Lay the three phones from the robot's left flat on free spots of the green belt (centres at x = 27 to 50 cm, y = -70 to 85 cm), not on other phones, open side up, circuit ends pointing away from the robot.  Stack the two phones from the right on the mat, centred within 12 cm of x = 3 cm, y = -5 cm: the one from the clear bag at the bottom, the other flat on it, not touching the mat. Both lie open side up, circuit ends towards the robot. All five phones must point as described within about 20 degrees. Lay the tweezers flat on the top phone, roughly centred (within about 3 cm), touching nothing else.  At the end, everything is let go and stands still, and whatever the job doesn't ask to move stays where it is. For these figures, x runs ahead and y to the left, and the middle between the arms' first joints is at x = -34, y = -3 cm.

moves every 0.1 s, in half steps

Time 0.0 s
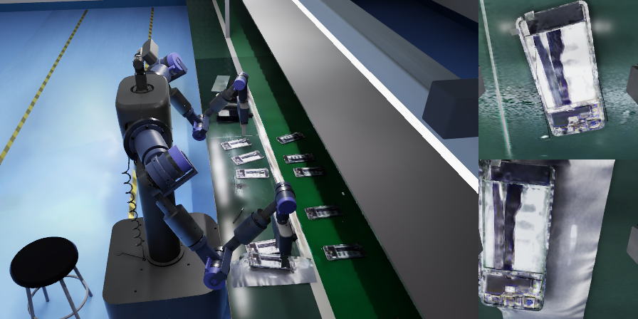C534 R541797527503600500513500401090e484783511 L507799764500600502513502401090e450784762

L511502481500502500500e507498495
R496502501 L537510436495506503500e524492485
R496502501 L559520375493510505500e544484472
L566522325493512507500e558476457
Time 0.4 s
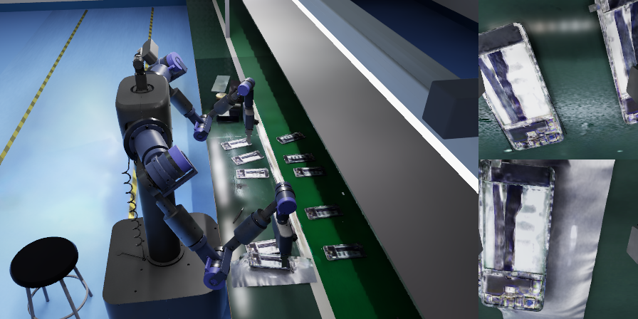C534 R541797527503600500513500401090e484783511 L516802744497600499508499400090e456782757

L554526297492512511500e568468449
L533530290496508516500e570462445
L510532308502504516500e566458444
L493530342504500515500e555462449
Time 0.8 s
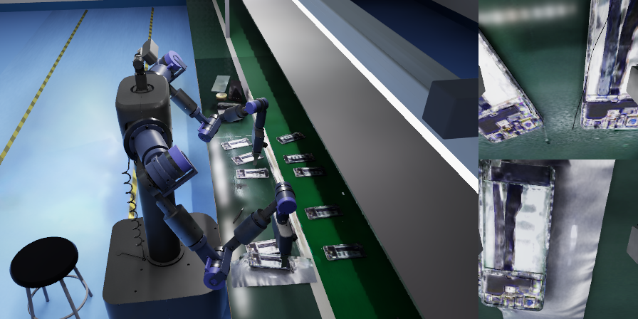C534 R541797527503600500513500401090e484783511 L521809701486599498504498400090e469775746

L487522387507498511500e542468459
L490514438505498507500e525478477
L498504482e509492493
hold
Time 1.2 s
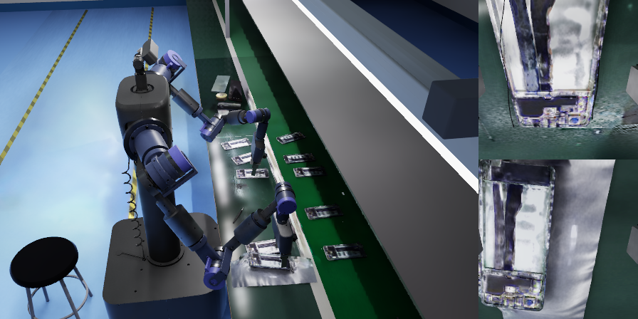C534 R541797527502600500513500401090e484783511 L519812688482598499504500400090e474771741

hold
L501502504
L501500504
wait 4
L502512502
L505524507500498500500
L503516506
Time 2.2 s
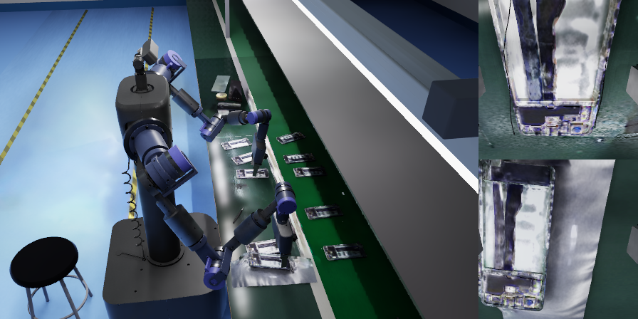C534 R541797527502600500513500401090e484783511 L520814689482598499506500400090e474771741

L500516502
L500524500
L500518500
L500510500
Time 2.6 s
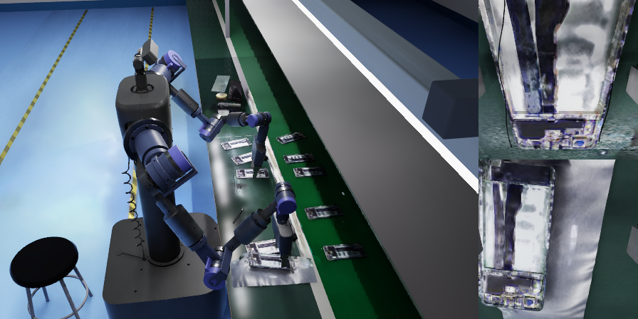C534 R541797527502600500513500401090e484783511 L520817689482598499506500400090e473772742

L500504500500500500478
L500502500500500500479
L500500500500500500492
L500500500500500500492
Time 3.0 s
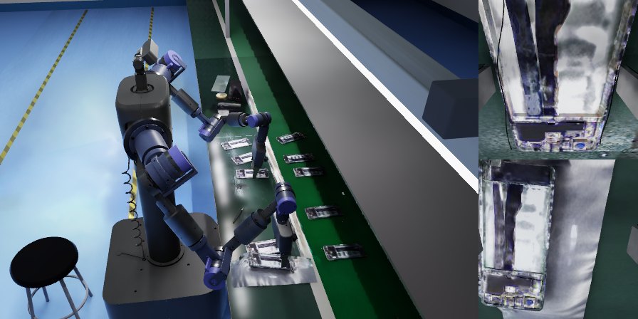C534 R541797527502600500513500401090e484783511 L520818689482598499506500400077e473772742

L500500500500500500492
L500488500
L500476500
L500480500
L500480500498506500490
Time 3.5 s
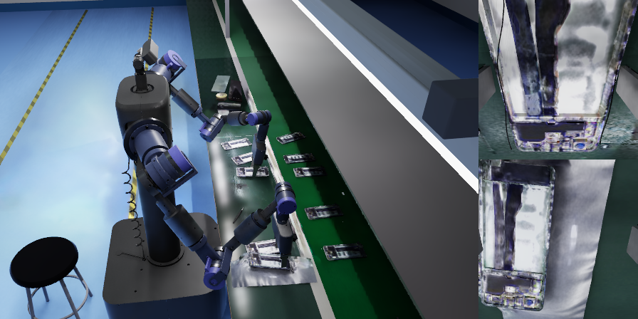C534 R541797527502600500513500401090e484783511 L520815690482598500505501400077e474772742

L500476500498510500490
L500472500498510500490
L500472500498512500490
L502472500498512500490
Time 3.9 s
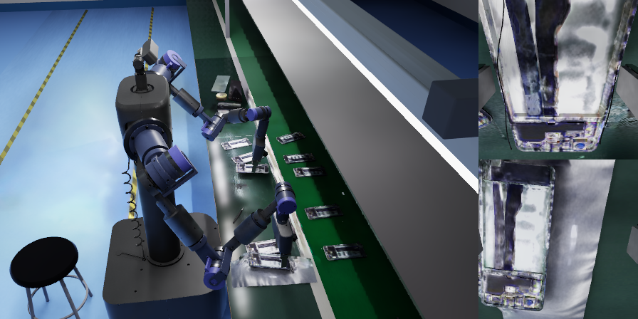C534 R541797527502600500513500401090e484783511 L520809689482598499497499400077e476770742

L502472500498512500490
L500480500498508500490
L500492500492542499490
L500498500486580498490
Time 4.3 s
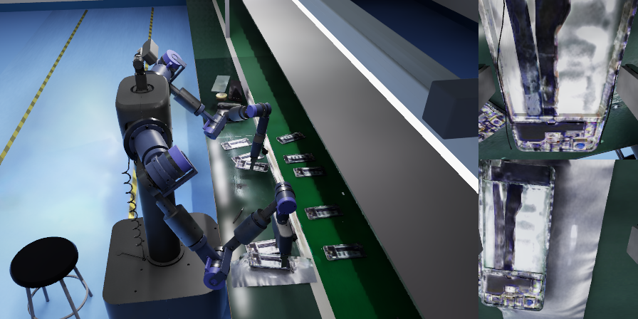C534 R541797527502600500513500401090e484783511 L519806689482598499470494405077e478767744

L502500502486586498490
L502500502484586500490
L502498500484586500490
L502498502486586498490
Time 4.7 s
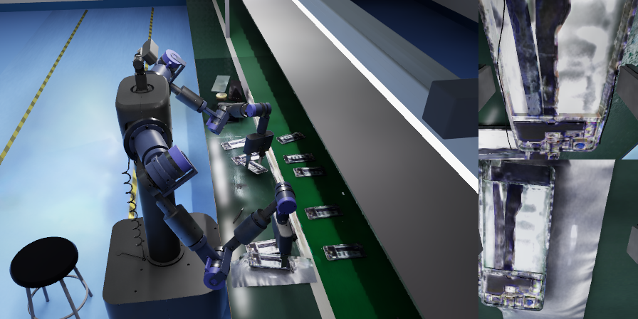C534 R541797527502600500513500401090e484783511 L519806689482598499416485448077e482763750

L502500502486586498490
L502500500484586498490
L500500500484586498490
L500500502486586500490
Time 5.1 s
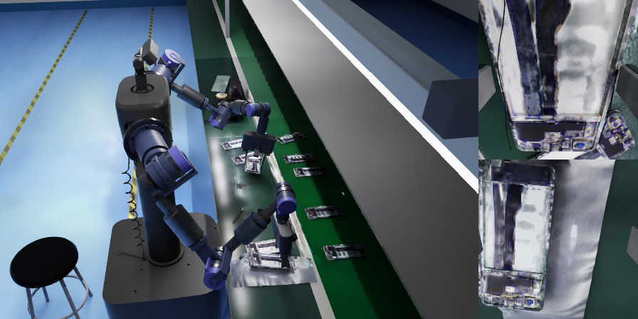C534 R541797527502600500513500401090e484783511 L519806689483599499403483516077e485758755

L502498502486586500490
L502498500484586498490
L500500500484586498490
L500500502484586498490
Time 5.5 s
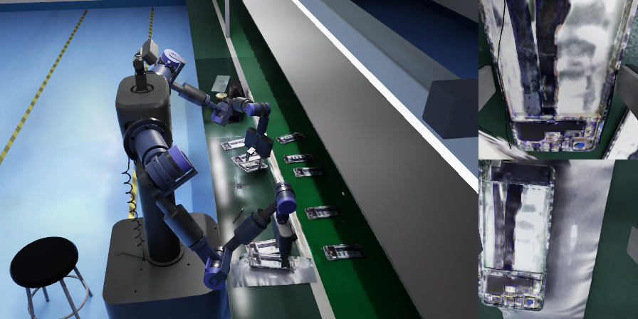C534 R541797527502600500513500401090e484783511 L519806689483599499436490576077e487754759

L502498502492546499490
L502498500500506500490
hold
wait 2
L506500503e500500500
